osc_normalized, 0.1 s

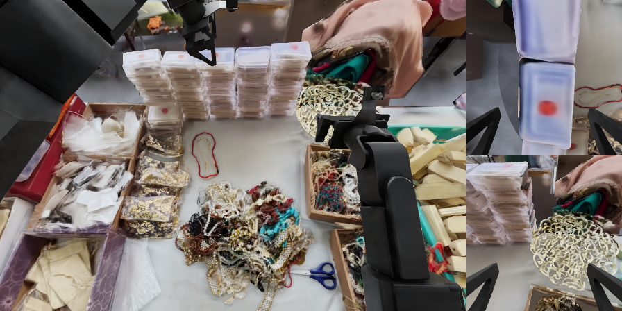R 550 -231 214, 91 0 -41, 1 -100 0, 99. L 739 87 277, 11 -34 -94, -99 -3 -11, 99. Base. Camera 213 25 612, 50 1 -87, 0 -100 -1

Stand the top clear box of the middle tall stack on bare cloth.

[0.000, 0.000, 0.000, 0.000, 0.000, 0.000, -0.99, 0.007, 0.019, -0.033, 0.003, -0.001, 0.004, -0.97, 0.000, 0.000, 0.000]
